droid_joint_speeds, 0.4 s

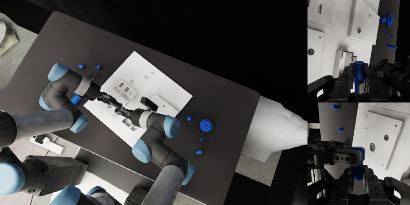R joints -194 -83 135 -123 -37 -24, 407 -12 111, 0 82 -57, 1 -57 -82, 13. L joints -203 -66 133 -186 -139 -35, 432 12 109, -1 -82 -57, -1 -57 82, 14. Camera 269 -231 1130, 22 9 -97, 39 -92 0

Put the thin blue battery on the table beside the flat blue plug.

[0.00, 0.00, 0.00, 0.00, 0.01, 0.00, 0.59, 0.00, -0.01, 0.00, 0.01, 0.00, 0.00, 1.00]
